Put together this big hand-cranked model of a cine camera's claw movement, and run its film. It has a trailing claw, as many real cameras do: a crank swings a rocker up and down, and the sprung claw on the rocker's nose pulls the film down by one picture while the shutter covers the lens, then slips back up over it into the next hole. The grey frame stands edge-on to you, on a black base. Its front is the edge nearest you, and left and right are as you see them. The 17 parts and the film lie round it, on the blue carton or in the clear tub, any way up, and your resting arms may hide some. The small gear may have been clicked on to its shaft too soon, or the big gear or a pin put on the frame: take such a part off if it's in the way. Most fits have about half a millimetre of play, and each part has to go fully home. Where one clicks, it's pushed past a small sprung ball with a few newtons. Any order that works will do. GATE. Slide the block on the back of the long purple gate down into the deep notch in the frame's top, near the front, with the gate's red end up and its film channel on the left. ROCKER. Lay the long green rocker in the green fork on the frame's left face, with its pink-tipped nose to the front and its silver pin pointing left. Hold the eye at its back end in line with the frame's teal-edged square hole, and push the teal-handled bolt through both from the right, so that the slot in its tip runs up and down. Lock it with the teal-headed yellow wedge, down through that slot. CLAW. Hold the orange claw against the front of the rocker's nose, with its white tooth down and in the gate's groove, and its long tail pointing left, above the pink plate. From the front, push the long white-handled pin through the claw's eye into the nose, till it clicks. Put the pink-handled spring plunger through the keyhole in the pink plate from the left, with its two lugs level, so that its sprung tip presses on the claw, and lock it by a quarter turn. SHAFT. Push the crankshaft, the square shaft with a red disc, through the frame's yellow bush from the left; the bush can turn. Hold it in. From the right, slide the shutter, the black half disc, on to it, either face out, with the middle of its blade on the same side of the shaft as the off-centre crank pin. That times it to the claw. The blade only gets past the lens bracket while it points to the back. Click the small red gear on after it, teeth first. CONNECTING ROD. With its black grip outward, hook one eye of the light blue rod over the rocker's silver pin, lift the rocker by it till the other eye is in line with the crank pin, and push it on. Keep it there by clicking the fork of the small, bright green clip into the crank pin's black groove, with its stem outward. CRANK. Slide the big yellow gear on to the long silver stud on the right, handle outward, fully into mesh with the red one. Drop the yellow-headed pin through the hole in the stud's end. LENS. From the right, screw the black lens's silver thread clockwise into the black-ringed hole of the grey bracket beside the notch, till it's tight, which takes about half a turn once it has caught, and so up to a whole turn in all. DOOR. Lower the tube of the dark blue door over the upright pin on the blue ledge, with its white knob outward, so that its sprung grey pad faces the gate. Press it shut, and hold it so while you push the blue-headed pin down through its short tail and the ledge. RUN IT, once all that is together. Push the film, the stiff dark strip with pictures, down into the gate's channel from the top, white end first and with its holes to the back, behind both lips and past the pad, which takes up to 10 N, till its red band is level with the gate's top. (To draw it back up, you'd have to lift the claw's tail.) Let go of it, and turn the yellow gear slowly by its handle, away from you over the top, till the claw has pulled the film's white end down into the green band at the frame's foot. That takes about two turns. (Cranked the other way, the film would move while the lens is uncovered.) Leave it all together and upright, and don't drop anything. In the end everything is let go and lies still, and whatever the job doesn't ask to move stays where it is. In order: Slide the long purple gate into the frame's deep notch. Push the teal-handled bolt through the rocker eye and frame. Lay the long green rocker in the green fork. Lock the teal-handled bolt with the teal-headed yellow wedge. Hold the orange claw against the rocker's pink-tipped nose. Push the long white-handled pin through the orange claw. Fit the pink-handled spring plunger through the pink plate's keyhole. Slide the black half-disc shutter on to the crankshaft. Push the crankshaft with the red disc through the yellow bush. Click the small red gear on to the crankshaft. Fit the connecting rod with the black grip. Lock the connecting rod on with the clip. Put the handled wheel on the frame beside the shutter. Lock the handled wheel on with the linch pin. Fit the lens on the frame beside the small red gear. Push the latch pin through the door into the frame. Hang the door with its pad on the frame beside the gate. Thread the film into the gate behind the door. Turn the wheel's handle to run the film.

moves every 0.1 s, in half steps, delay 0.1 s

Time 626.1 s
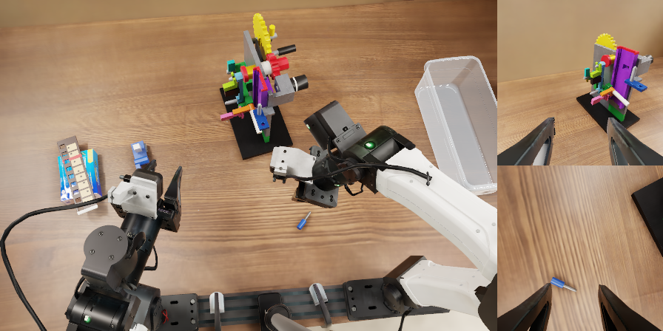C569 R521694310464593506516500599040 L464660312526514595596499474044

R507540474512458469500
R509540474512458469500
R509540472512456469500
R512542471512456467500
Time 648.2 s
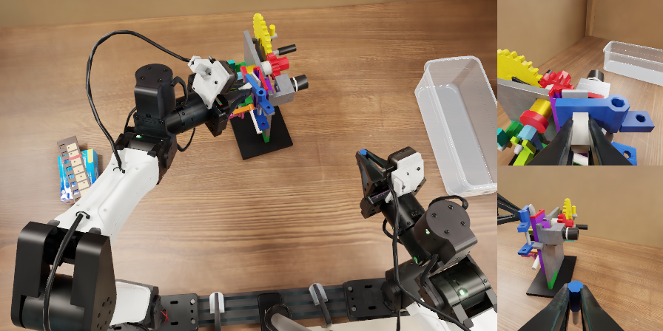C569 R545664319460516590592502540010 L498662350581526553555498416012

L504484498506502498490
L504484498506502498490
L502484500
L500484500
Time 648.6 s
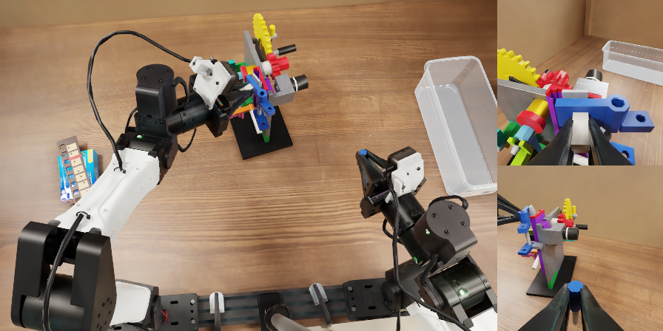C569 R545664319460516590592502540010 L498662350581526552555498416012

L500484500
L500486500
L500488500
L500490500
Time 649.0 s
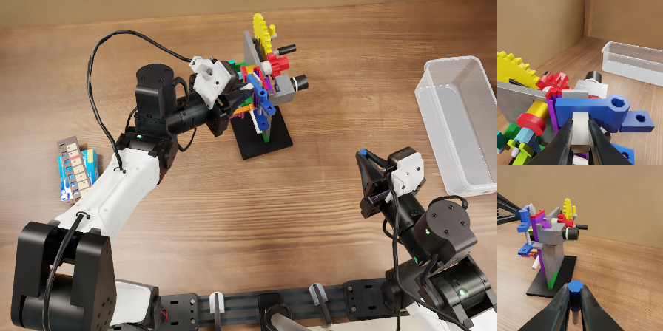C569 R545664319460516590592502540010 L499661350581525552554499416012

L500494500
hold
hold
hold
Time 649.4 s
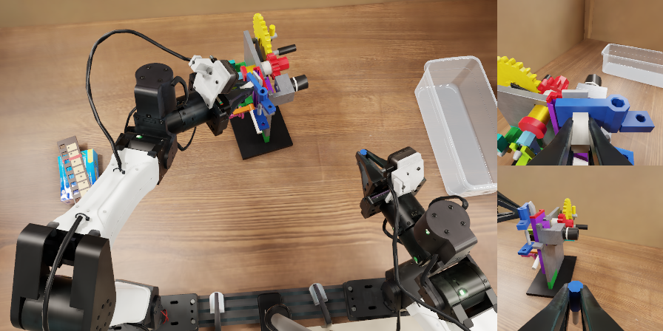C569 R545664319460516590592502540010 L499660350582524552554500416012

hold
L492502502
L486502501
L484504501500500498490
L486506501
L488512501
L492518500
